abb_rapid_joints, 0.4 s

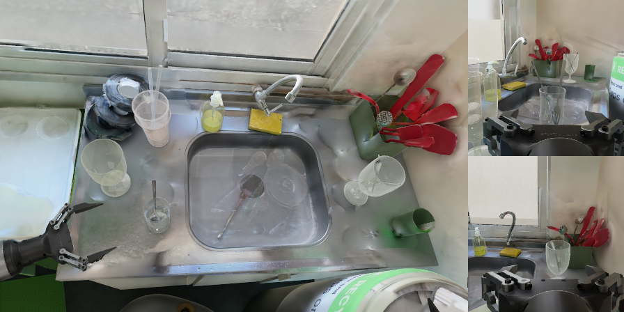R joints -122 53 120 120 65 -34 -55, 303 -453 273, 89 37 -27, 38 -92 1, 103. L joints 122 -62 -83 -129 -50 2 65, 258 244 124, 64 -76 -15, -76 -64 0, 103. Camera 142 59 863, 45 -4 -89, 26 -95 18
T_ROB_R: MoveAbsJ [-122.1,53.2,120.3,119.8,65.2,-33.6,-54.6], vmax, fine, tool0;
T_ROB_R: g_MoveTo 103.2;
T_ROB_L: MoveAbsJ [121.6,-62.3,-83.5,-128.6,-49.8,2.4,65.3], vmax, fine, tool0;
T_ROB_L: g_MoveTo 102.9;

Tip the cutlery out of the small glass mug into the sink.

T_ROB_L: MoveAbsJ [120.9,-62.1,-81.9,-129.9,-48.9,2.6,63.3], vmax, fine, tool0;
T_ROB_L: g_MoveTo 103.2;
